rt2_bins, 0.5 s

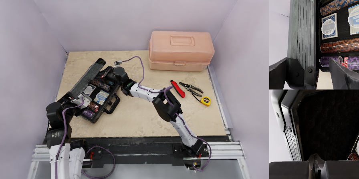R 408 251 202, 50 87 -7, -3 -6 -100, 0. L 245 336 215, 91 -8 -40, -36 -63 -69, 73. Camera -83 7 925, 47 0 -88, -1 -100 -1

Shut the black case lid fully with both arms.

0 125 121 124 124 130 127 255 108 105 161 136 147 140 52
